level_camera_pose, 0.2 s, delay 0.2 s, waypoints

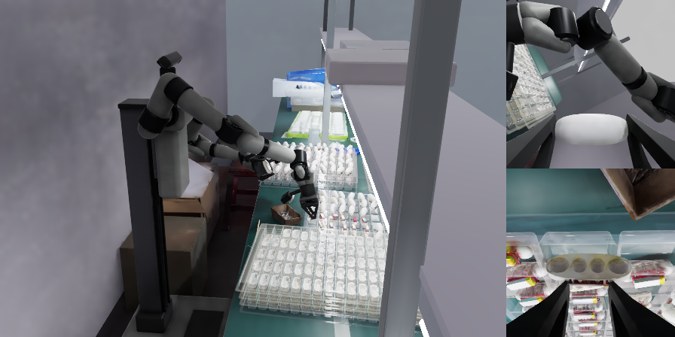R 236 797 1664, 26 97 -3, 19 -2 98, 32. L 59 647 1797, 29 -32 -90, -41 -89 18, 58. Camera 859, 0 34 94, 100 0 0
R559699666526597497519498598032 L515662699529468410459411518058

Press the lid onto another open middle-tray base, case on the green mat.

R555689664520598509536485592025 L516659698518473405436423509053
